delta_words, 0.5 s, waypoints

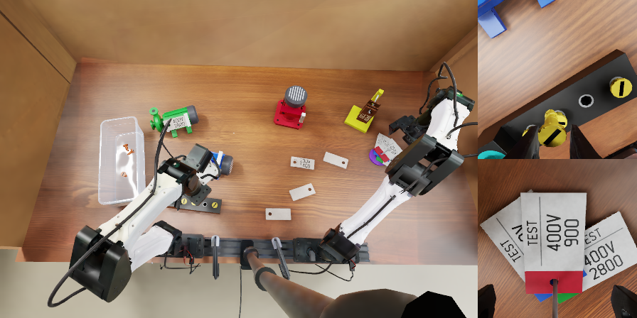R 559 840 385, -2 100 0, 50 1 -87, 79. L -147 837 208, 0 100 8, 77 5 -64, 19. Camera 930, -1 93 36, 100 1 0

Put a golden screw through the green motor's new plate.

R right 0 tipaway 0 open 1 L left 70 up 42 away 145 tipaway 28 ccw 23 tipright 3 close 5
